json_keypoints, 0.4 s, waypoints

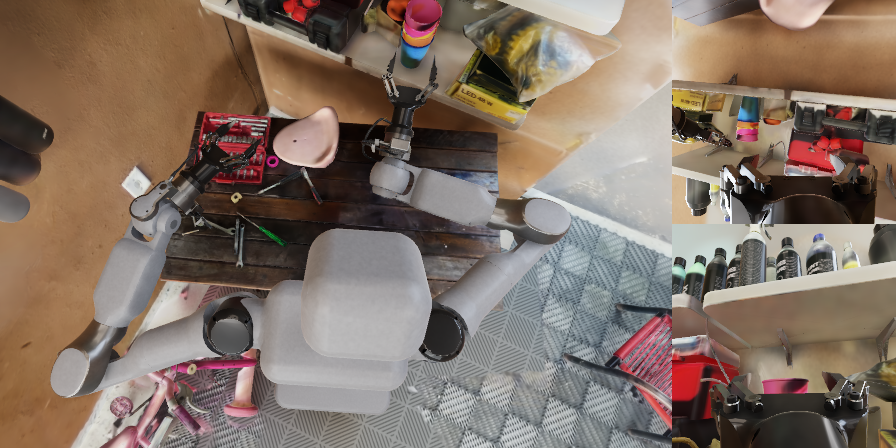R 625 -145 470, 89 -12 43, -14 -99 0, 86. L 452 248 375, 80 -59 0, 59 80 -11, 87. Camera -26 0 1171, 30 2 -95, 7 -100 0
{"right": {"points": [518.2, -129.7, 418.2, 632.7, -91.8, 469.9, 618.0, -197.2, 470.1]}, "left": {"points": [355.6, 318.8, 374.8, 483.8, 290.5, 369.2, 420.4, 204.6, 380.7]}}

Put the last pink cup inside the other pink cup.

{"done": true}
